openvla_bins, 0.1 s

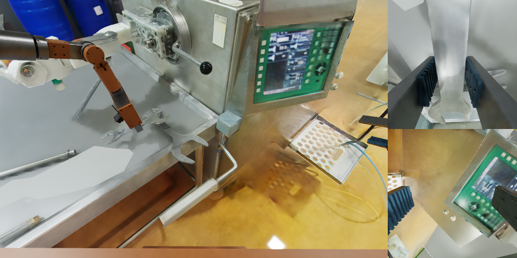R 504 6 526, -37 -25 90, -65 -62 -44, 88. L -214 -14 699, 15 62 77, -51 -62 59, 29. Base. Camera 567, 0 -69 -73

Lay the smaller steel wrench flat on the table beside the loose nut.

128 128 128 128 128 128 255 125 125 110 128 128 128 0 128 128 128
